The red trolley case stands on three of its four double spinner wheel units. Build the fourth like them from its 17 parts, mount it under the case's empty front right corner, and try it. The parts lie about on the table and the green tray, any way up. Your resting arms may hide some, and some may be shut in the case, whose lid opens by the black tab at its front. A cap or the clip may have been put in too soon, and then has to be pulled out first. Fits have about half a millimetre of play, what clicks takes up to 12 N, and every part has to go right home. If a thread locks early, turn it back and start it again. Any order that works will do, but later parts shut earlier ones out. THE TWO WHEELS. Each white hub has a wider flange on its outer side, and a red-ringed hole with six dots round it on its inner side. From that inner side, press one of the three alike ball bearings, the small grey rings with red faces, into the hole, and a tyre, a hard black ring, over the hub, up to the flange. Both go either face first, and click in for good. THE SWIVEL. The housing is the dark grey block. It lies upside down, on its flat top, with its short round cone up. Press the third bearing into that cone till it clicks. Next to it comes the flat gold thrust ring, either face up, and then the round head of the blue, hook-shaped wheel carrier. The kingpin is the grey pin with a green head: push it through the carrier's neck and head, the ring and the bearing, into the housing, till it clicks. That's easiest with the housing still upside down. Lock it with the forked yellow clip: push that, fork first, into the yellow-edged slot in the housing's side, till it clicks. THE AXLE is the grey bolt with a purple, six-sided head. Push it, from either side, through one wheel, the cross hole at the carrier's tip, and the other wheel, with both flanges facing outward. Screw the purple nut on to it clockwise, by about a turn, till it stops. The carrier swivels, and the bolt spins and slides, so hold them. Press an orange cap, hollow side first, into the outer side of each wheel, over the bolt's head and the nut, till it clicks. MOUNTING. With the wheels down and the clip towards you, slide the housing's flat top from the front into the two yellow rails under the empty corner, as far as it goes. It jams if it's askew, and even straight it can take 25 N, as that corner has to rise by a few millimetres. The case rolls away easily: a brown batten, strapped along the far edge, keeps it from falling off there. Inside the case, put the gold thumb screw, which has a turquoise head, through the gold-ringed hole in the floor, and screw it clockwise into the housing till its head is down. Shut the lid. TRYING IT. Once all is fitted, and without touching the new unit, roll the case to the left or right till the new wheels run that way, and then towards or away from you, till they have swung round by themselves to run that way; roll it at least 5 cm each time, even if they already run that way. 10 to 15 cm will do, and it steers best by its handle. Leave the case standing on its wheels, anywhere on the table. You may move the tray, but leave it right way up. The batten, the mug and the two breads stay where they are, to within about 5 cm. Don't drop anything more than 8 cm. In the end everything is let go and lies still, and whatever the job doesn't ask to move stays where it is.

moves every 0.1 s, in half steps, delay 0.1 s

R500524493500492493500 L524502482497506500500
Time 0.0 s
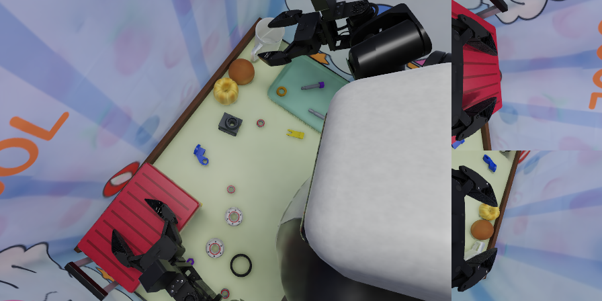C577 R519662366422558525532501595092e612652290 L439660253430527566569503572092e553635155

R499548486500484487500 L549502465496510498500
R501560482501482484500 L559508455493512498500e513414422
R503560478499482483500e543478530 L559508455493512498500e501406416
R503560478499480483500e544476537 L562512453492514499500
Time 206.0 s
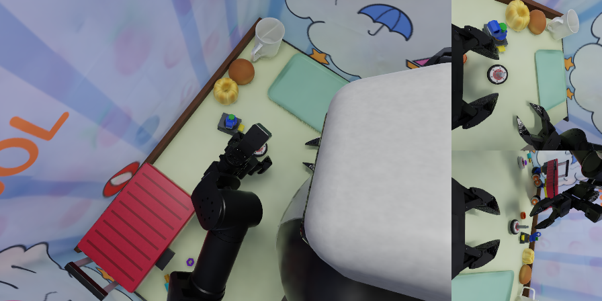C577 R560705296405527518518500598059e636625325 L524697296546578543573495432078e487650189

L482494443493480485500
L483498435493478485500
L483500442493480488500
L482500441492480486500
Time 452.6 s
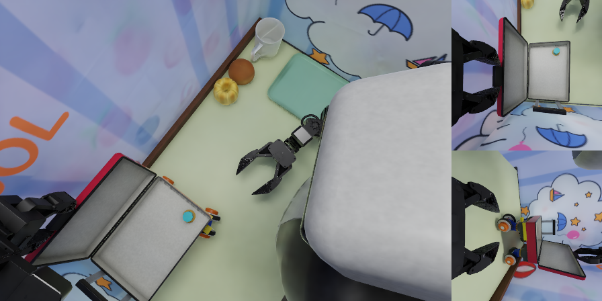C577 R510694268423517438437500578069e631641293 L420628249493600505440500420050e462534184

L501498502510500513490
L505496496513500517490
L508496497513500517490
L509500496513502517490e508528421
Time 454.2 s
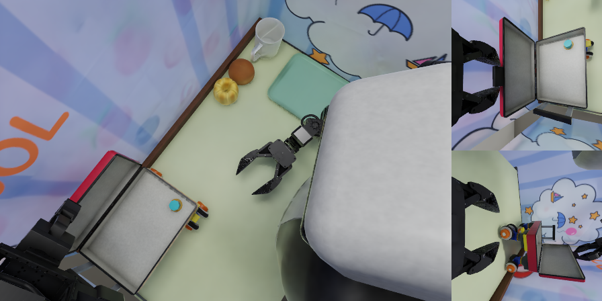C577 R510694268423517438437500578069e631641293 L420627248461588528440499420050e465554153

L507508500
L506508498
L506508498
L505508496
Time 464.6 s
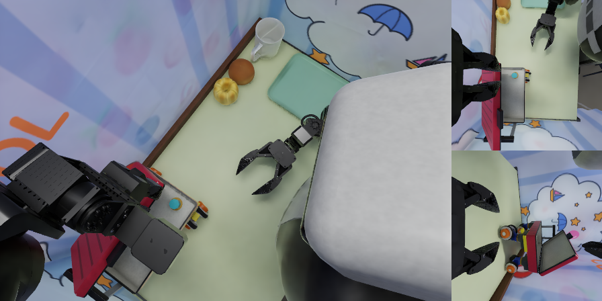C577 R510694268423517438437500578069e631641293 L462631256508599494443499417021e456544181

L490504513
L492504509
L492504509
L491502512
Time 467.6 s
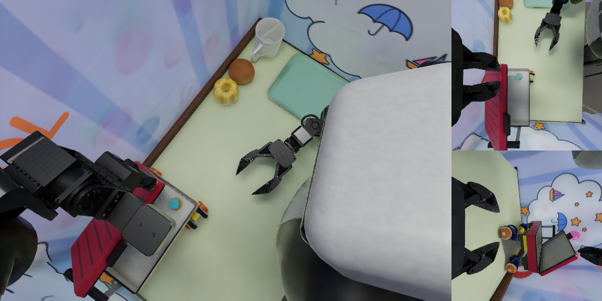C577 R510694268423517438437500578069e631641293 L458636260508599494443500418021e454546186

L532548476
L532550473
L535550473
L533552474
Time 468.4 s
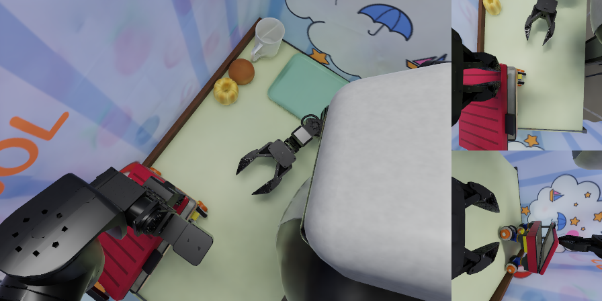C577 R510694268423517438437500578069e631641293 L470657252508600494443500418021e451552183

L511538489
L508532491
L505530494
L504524495
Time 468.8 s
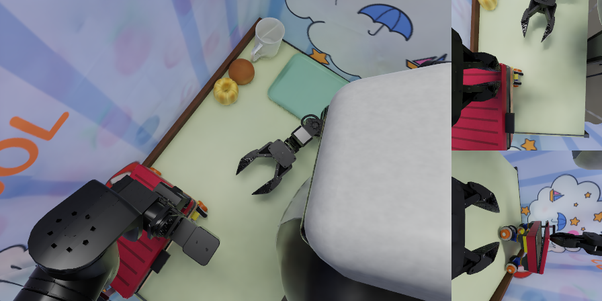C577 R510694268423517438437500578069e631641293 L472663251508599494443500418021e450554184

L502518496
L500516497
L502518496
L500514497
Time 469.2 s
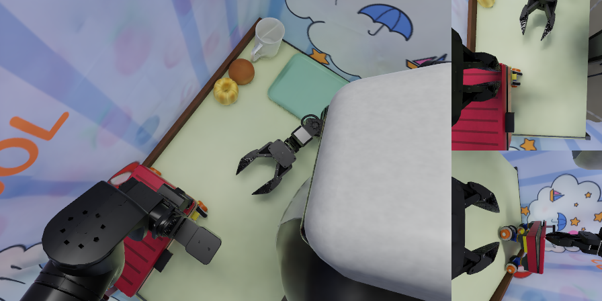C577 R510694268423517438437500578069e631641293 L472667251508599494443500418021e449556186

L502512496e500496507
L500514497e500496507
L499512496
L499508498
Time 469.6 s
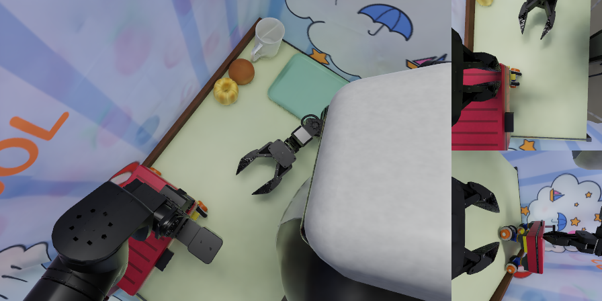C577 R510694268423517438437500578069e631641293 L473669250509599494443500418021e449556187

L499504498
L499504498
L498504497
L498504497
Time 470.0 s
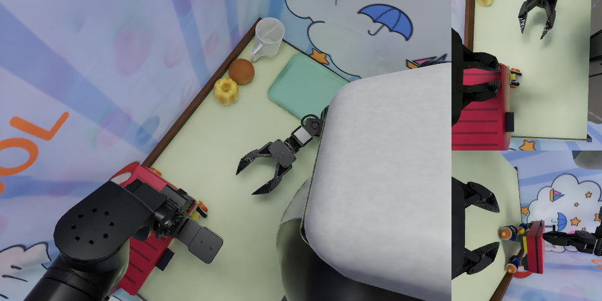C577 R510694268423517438437500578069e631641294 L473670250509599494443500418021e449555187

L498504497
L498504497
L498504497
L498504497
L498504497
L498504497
L498504497
L498504497
R518502524502498499500 L495476496
R536504548 L491448494498504501500
R539508554503498498500 L490442500
R539510551 L475464497496512501523
R541506557503500498500 L463482485489524499523
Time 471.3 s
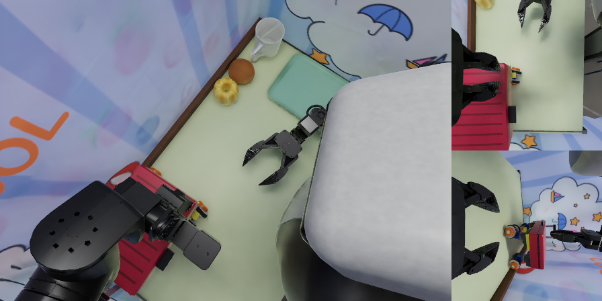C577 R517694277425517437436500577069e633638298 L472661249509599491439498421025e450553186

R537510552 L460490488490522500518
R537508552503498498500e512482536 L460496488490522500507
R543508556e512480541 L459498483489526499500
R537508552505498496500 L462500486490522500500
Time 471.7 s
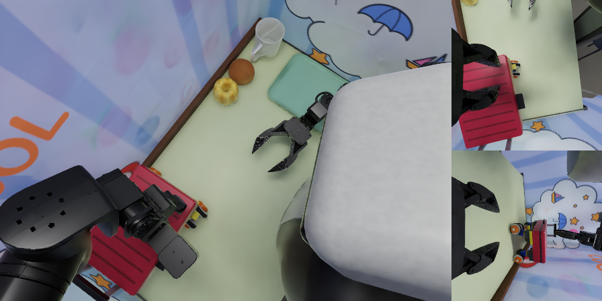C577 R525695288425519437435499576069e636636303 L465660245508598481425493434043e450552191

R519506525 L459500486487524500500
R506502508 L454500480486532498500
L446500479483536498500
L447498477483534498500
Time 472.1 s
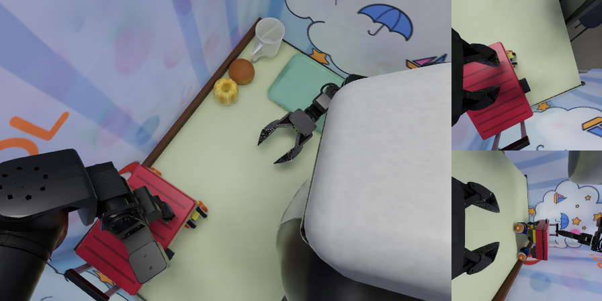C577 R527696292426521437435499576069e636634307 L456659240505595470412489453043e449554199

L447500480483534498500
L447500480485536497500
L450500481485536497500
L451500482485534497500e498526540
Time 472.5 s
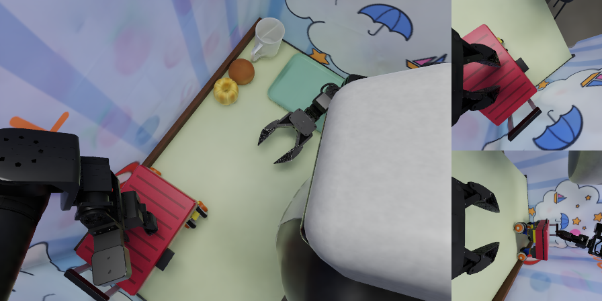C577 R527696292426521437435499576069e636634307 L446659235497591458403487479043e448558208

L451500482485534497500e512496551
L451498482484536499500
L448490482483538501500
L449490476482540499500
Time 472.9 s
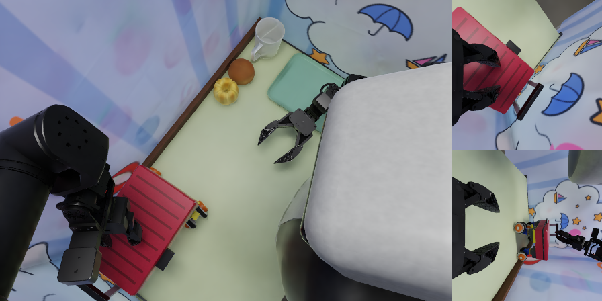C577 R527696292426521437435499576069e636634307 L437659232490587451401489501043e450558216

L449492473480540497500e514478515
L454496472482540496500
L474498482490524497500
L481500482490518497500e520468513
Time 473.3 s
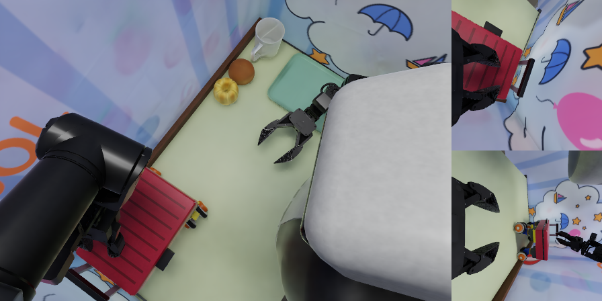C577 R527696292426521437435499576069e636634307 L427658227478581446404492528043e453553219

L468498484489522499500e529458525
L463492478487522500500
L478494484493512500500
L483496488496510501500
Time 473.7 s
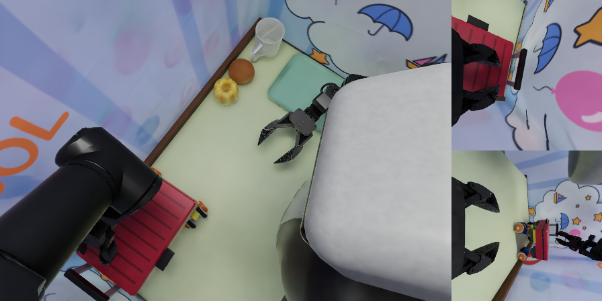C577 R527696292426521437435499576069e636634307 L422658224472578444409496541043e456548222

L481498492496512501500e513484510
L483498491494512499500e514484512
L484496489494510499500
L486496491496508501500
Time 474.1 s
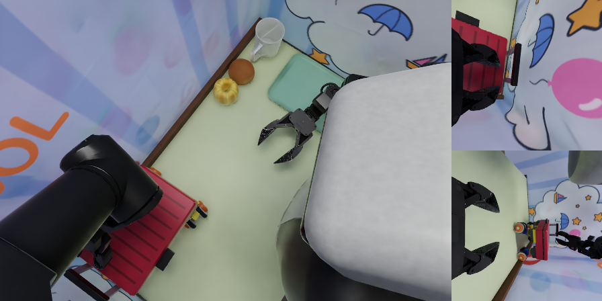C577 R527696292426521437435499576069e636634307 L419658223468576444412498548043e458546223

L487496493496508501500
L488498494496508501500
L488498494497508500500
L493500498
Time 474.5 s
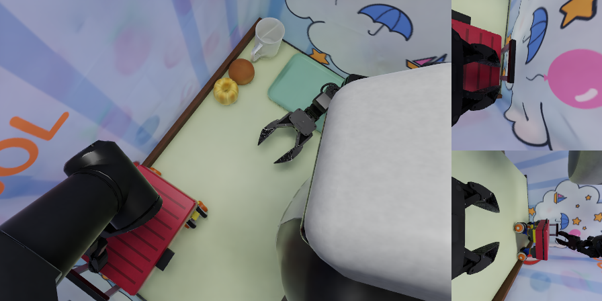C577 R527696292426521437435499576069e636634307 L417658222465575444415500553043e459545224

L496498498
hold
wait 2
L491512494
L486524488500504500500
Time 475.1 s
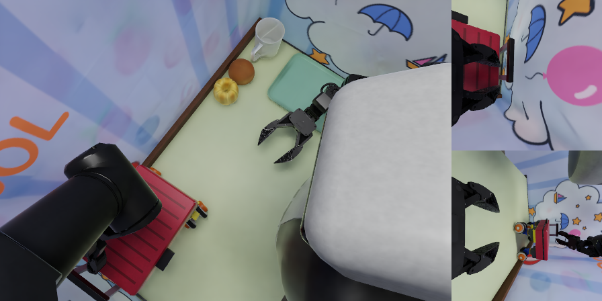C577 R527696292426521437435499576069e636634307 L416658222464575444416500554043e458545223

L489526486
L492520486
L491518489
L491516489e486518488
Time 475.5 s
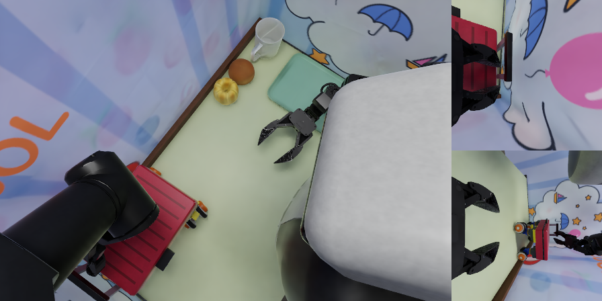C577 R527696292426521437435499576069e636634307 L414663219463575444416500555043e457548222

L495510494e486516488
L498510494
L498512494
L496512491
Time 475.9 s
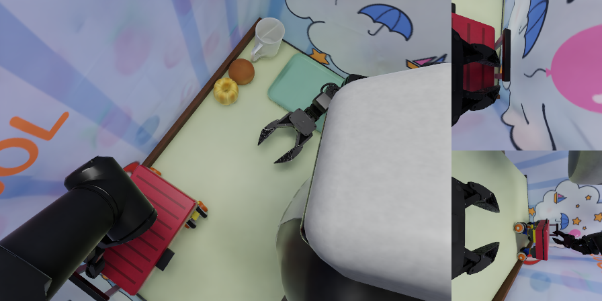C577 R527696292426521437435499576069e636634307 L414665218463575444416500555043e455550221

L494510492
L496506495500500500460
L498504497500500500460
L497502500500500500466
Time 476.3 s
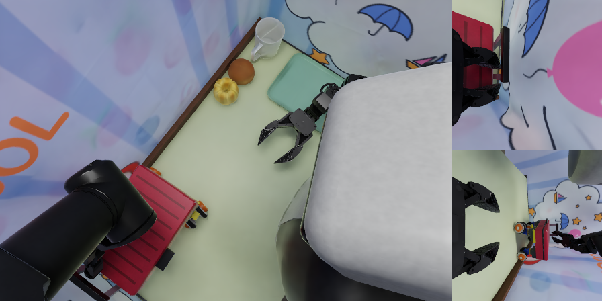C577 R527696292426521437435499576069e636634307 L413666217464575444416500555024e454551220

L499502498500500500485
L500502500500500500487
L500502500500500500487
L500502500500500500487
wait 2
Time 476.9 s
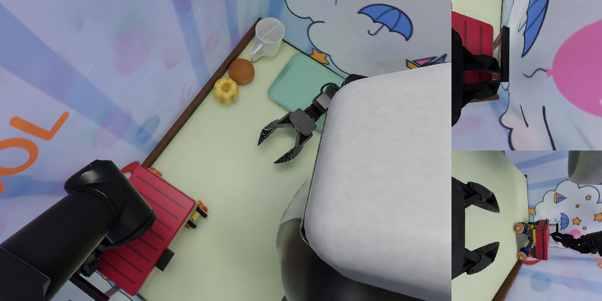C577 R527696292426521437435499576069e636634307 L413666217463574444416500555014e454551221

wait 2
L515500513
L529500528
L540502542
L541502550
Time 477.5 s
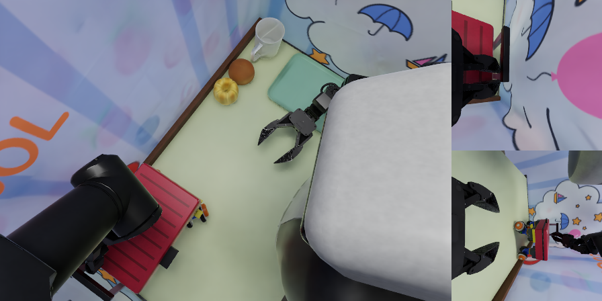C577 R527696292426521437435499576069e636634307 L417666220464574444416500554014e455552224

L540502552
L539502554
L537502552
L537500552e525502546
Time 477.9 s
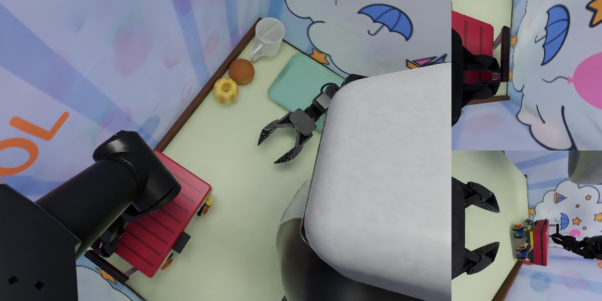C577 R527696292426521437435499576069e636634307 L425666229464574444416500554014e457554230

L535500549e527502545
L528500544
L521500534
L513500520
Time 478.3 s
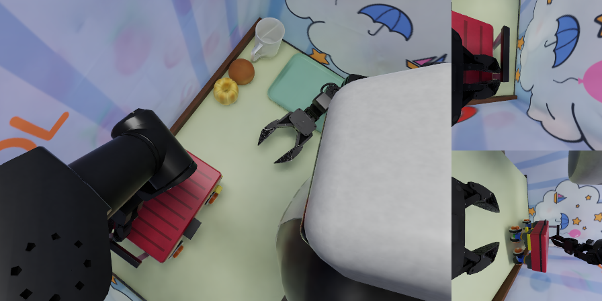C577 R527696292426521437435499576069e636634307 L430666237464574444416500555014e461555237

L511500517
L512500516
L515500519
L513500517
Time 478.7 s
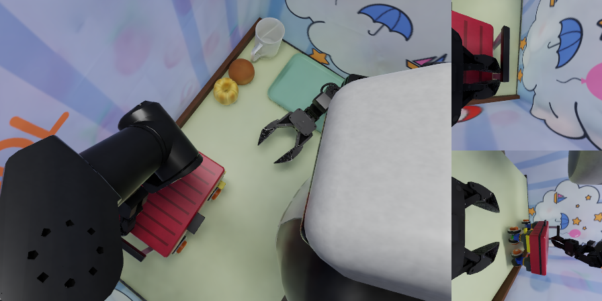C577 R527696292426521437435499576069e636634307 L432666240463574444416500555014e462556239

L511500517
L509500516
L511500514
L507500510
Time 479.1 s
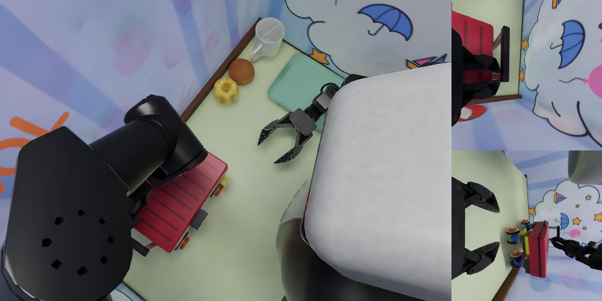C577 R527696292426521437435499576069e636634307 L434666242463574444416500555014e463556241

L505500506
hold
hold
hold
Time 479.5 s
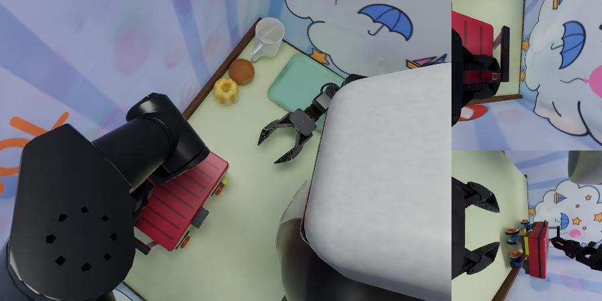C577 R527696292426521437435499576069e636634307 L434666242463574444416500555014e463556241

hold
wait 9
L517500487
L536500475
L546502465
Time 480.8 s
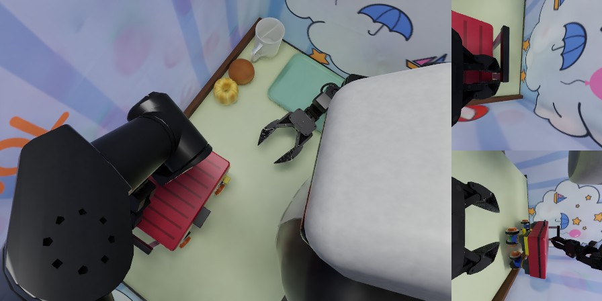C577 R527696292426521437435499576069e636634307 L438666241463575445416499555014e463556241

L546502465e508488504
L543500464e519476511
L541500468
L538500468
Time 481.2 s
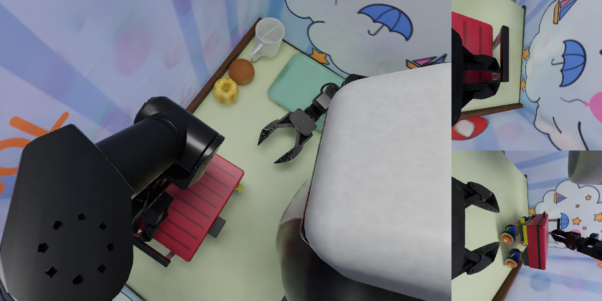C577 R527696292426521437435499576069e636634307 L446666235464575444416500554014e464554241

L540500467
L537502469
L528502474
L521502479
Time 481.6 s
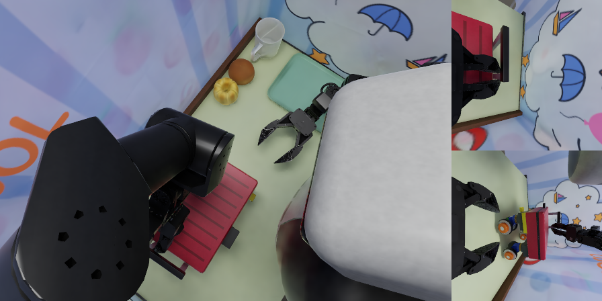C577 R527696292426521437435499576069e636634307 L455666228464574444416500555014e467551242

L513502487
L511502491e488510494
L513502490e487512493
L514502489
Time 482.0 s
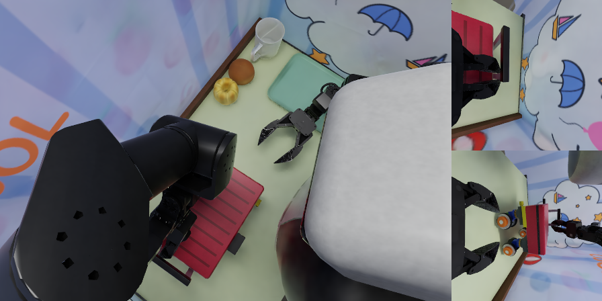C577 R527696292426521437435499576069e636634307 L458666226463574444416500555014e466551242

L511502489
L510502490
L510502490e491510494
L511502491e487514493
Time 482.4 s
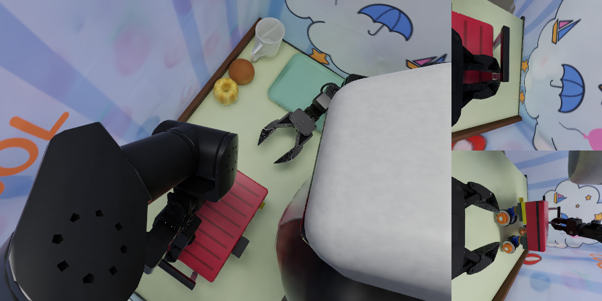C577 R527696292426521437435499576069e636634307 L460666224463574444416500555014e466552241

L506502495
hold
hold
hold
